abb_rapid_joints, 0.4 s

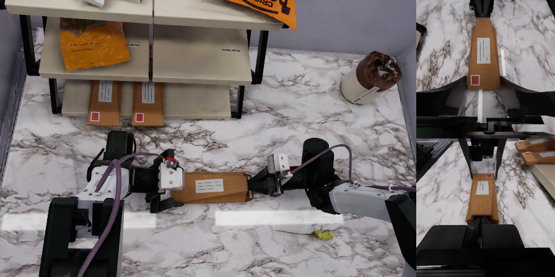R joints 21 125 54 37 -68 -33, 336 -12 19, -4 98 -21, 100 4 0, 0. L joints -3 117 58 -22 69 80, 330 149 18, 1 -93 -37, -100 -1 0, 80. Camera 144 210 858, 35 -15 -92, -3 -99 15
T_ROB_R: MoveAbsJ [21.0,125.1,53.6,36.8,-67.7,-33.5], vmax, fine, tool0;
T_ROB_R: g_MoveTo 0.0;
T_ROB_L: MoveAbsJ [-2.6,116.8,57.9,-22.0,68.7,80.3], vmax, fine, tool0;
T_ROB_L: g_MoveTo 79.6;

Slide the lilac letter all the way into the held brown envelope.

T_ROB_R: MoveAbsJ [16.7,118.4,56.1,5.6,-67.1,-54.1], vmax, fine, tool0;
T_ROB_L: g_MoveTo 66.9;
